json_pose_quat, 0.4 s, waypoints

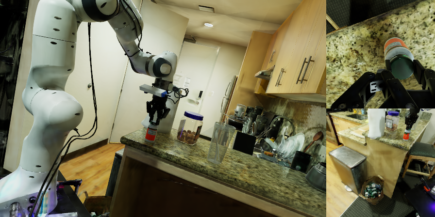R 515 79 106, 6 1 -100, -16 99 0, 39. Camera -211 -669 341, 71 69 -15, 70 -66 26
{"arm": {"position": [0.515, 0.079, 0.106], "rotation": [0.028, -0.081, 0.996, 0.003], "gripper": 0.039}}

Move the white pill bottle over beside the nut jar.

{"arm": {"position": [0.561, 0.050, 0.135], "rotation": [0.027, -0.052, 0.998, 0.003], "gripper": 0.000}}
